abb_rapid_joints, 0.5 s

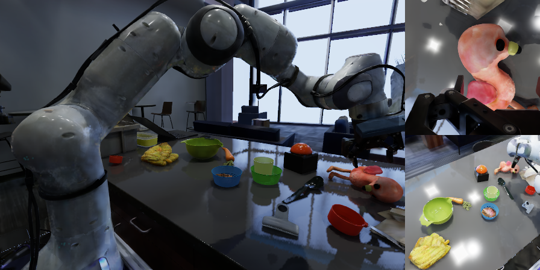R joints -28 44 -7 -72 8 135 -64, 690 -453 112, 25 -17 -95, -40 88 -26, 84. Camera -110 -447 345, 73 65 -21, 67 -75 -2
MoveAbsJ [-28.1,43.9,-7.3,-72.4,8.0,134.5,-63.6], vmax, fine, tool0;
g_MoveTo 84.2;

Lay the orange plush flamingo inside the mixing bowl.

MoveAbsJ [-28.9,56.1,-6.9,-60.0,8.5,135.1,-63.2], vmax, fine, tool0;
